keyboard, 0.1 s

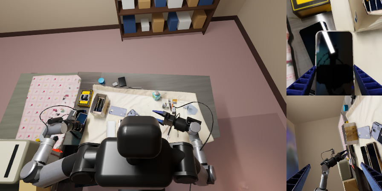R 72 1013 328, -88 12 46, 4 98 -17, 103. L -516 1170 317, 13 88 45, 96 0 -29, 76. Camera 1243, 0 90 43, 100 0 0

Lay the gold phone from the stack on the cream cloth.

L> d11 f2 s9 q2 x14
